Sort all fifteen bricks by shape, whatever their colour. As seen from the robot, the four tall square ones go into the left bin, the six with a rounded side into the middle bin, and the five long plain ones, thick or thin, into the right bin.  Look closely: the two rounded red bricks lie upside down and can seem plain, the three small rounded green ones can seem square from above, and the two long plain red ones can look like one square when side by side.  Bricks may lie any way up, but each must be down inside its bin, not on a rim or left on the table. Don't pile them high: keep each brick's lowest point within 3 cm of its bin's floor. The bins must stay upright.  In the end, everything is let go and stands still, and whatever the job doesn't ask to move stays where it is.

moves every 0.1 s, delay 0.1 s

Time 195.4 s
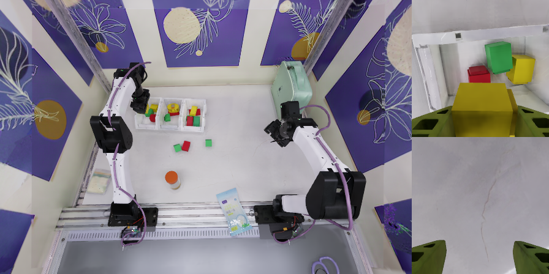C560 R575691359500591541571528436050 L420690401489597524512478597039

L486489503502496503490
L488490499501496503490
L488489499501496503490
L488489499501496503490
L488489499501497503490
L490491499501497503490
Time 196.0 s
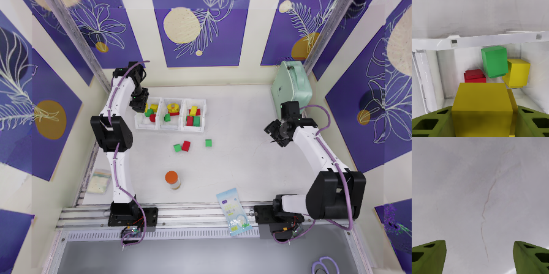C560 R575691359500591541571528436050 L418689402488596524510477597039

L493494499501498502490
L497496499
L499497500
L500497500
L500497500
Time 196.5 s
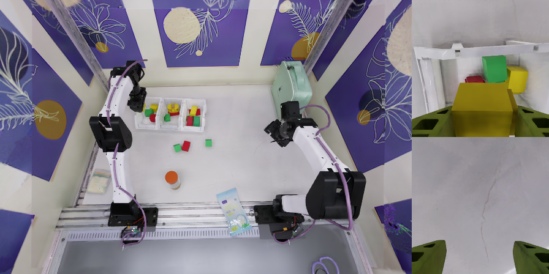C560 R575691359500591541571528436050 L416688402485596524509477597039

L500497500
L500497500
L500497500
L501497500
L501497500
L501497500
L501497500
L499512500499500500490
L497526500497499500490
L497538501495499500490
L498541505496499500490
L499546507496499500490
L500556505494499499490
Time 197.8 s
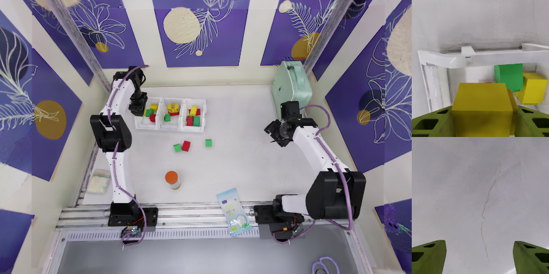C560 R575691359500591541571528436050 L415695400485597519508482598039

L500550504494499499490
L500538504495499499490
L500525504
L500518503
L501518503
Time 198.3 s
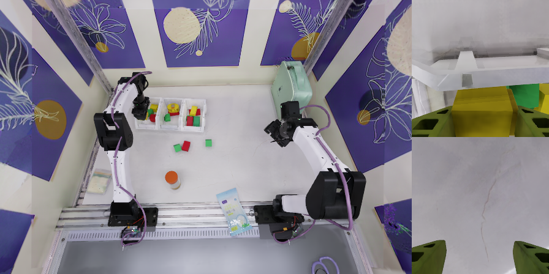C560 R575691359500591541571528436050 L415704401485597516507485599039

L501518502
L501516501498500500514
L501511501499500500511
L501504501500500500508
L501502499
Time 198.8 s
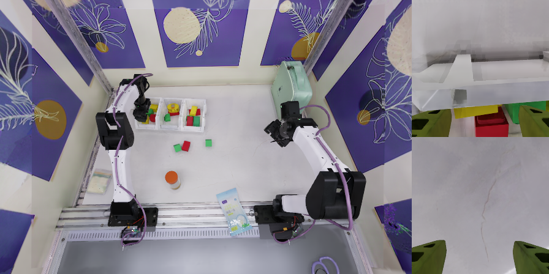C560 R575691359500591541571528436050 L415708402485598515507486599050

L501502498
L501502498
L501488498
L501474498501501500500
L503460497502502500500
L505450495503504500500
L511445490502509501500
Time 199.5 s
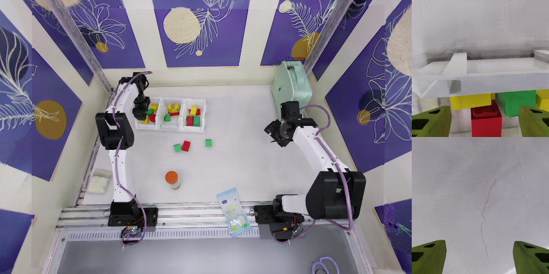C560 R575691359500591541571528436050 L415704403485597517507484599050

L517442485502514501500
L523442480501520502500
L531438478501525502500
L536443477500528502500
L536452476499530502500
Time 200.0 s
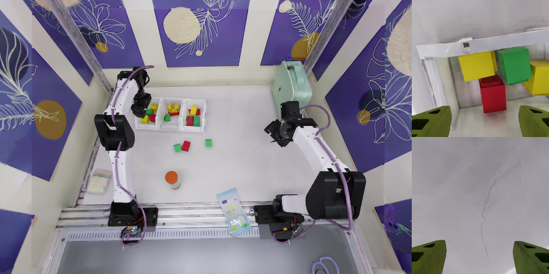C560 R575691359500591541571528436050 L420695399486598516521487597050

L535464473497530501500
L534471472495531501500
L534478470494531500500
L536483470494531500500
L536485469494531499500
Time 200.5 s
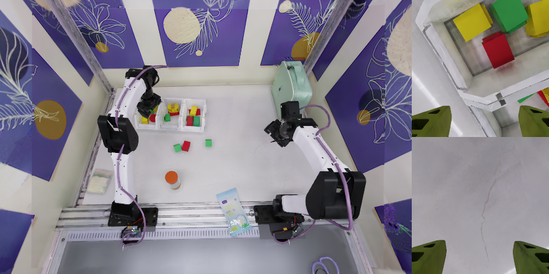C560 R575691359500591541571528436050 L432691393488598513551495586050

L536485471495531498500
L536485473495531497500
L536486474495531496500
L536487475495531496500
L536487473495531495500
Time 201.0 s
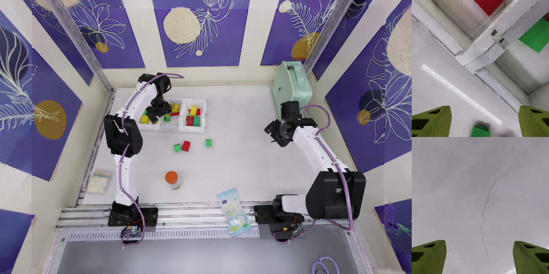C560 R575691359500591541571528436050 L444696384490599505577504564050

L535487473495531495500
L535487473495531494500
L536487474495531494500
L536487473495530493500
L536489473494530493500
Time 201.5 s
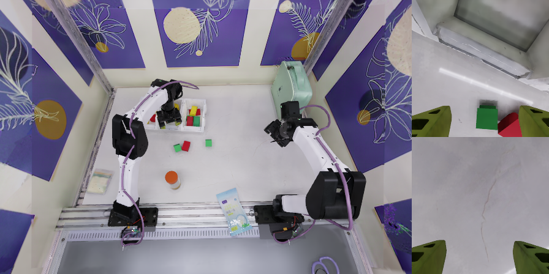C560 R575691359500591541571528436050 L456700376493600498594507535050

L535491472493530493500
L525489478495523494500
L522492477494521495500
L520494477493520495500
L521495476492520495500
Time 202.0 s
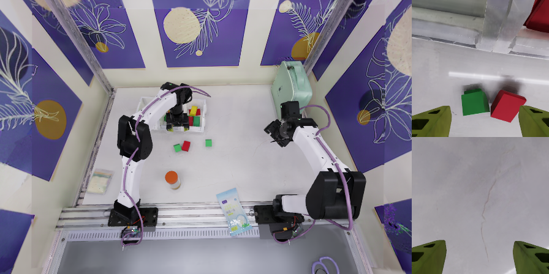C560 R575691359500591541571528436050 L466701371497600494600504508050

L518495478493516496500
L515497479492514497500
L513498480492512498500
L512499481491512498500
L513499482492512498500
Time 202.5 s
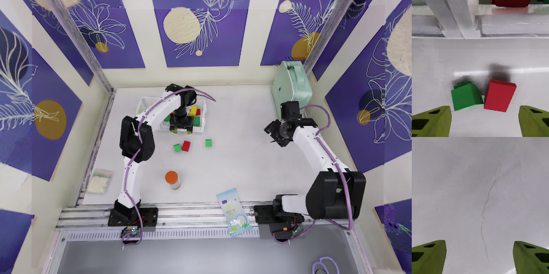C560 R575691359500591541571528436050 L470701368497600491600502493050

L514498483492511497500
L515495485493511497500
L515494486494510497500
L512493487494509497500
L509492487495507497500
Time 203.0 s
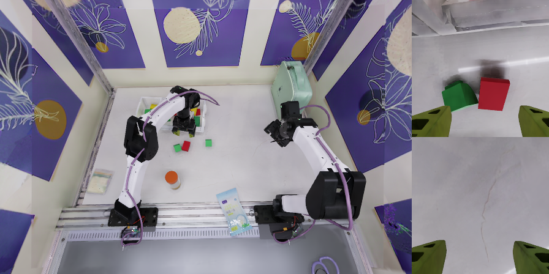C560 R575691359500591541571528436050 L473704365496599486599502485050

L507491489495505497500
L507491489496504497500
L507490489496504497500
L507491490496504497500
L506491491497503498500
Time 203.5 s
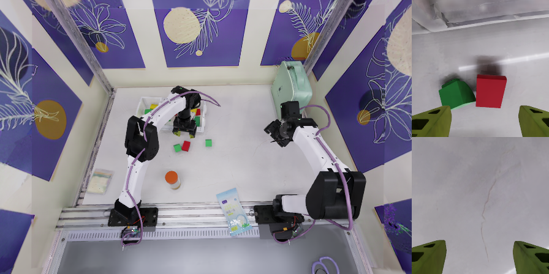C560 R575691359500591541571528436050 L474704364497599484598500482050

L504494493498502498500
L502497495
L500498498
L499498500
hold
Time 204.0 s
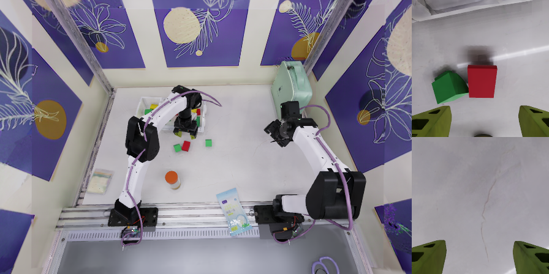C560 R575691359500591541571528436050 L475702362498598482598498480050

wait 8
L500509501503501499500
L500519501505503498500
L500527502505503498500
L504527508507503497500
L507526513508502496500
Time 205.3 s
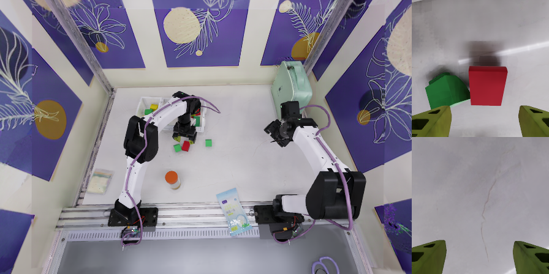C560 R575691359500591541571528436050 L473710359497598478598499479050

L507526513507502497500
L505517511506502498500
L504510508504502499500
L502507504502501500500
L500506502500501501500
